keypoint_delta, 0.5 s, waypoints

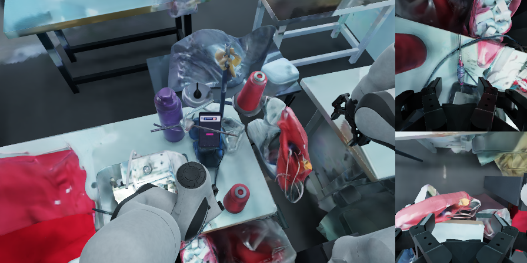R 430 728 410, 2 100 0, 30 0 -95, 85. L 6 939 247, 6 100 6, -86 8 -51, 55. Camera 1048, 0 87 49, 100 0 0

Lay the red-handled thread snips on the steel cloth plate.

L500581506505501496503500498
